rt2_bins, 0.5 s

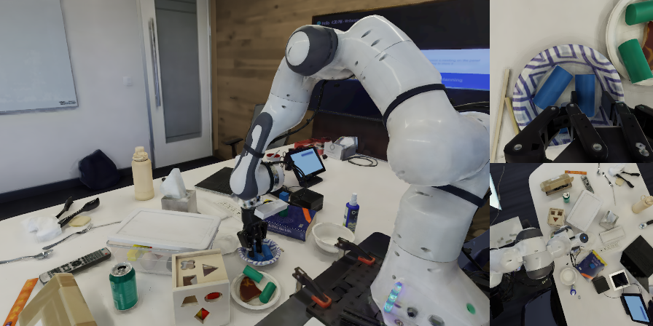R 465 -22 41, -26 7 -96, -10 99 9, 38. Camera -98 565 661, 69 -64 -34, -67 -74 2

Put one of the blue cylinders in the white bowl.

0 127 128 120 126 127 126 145
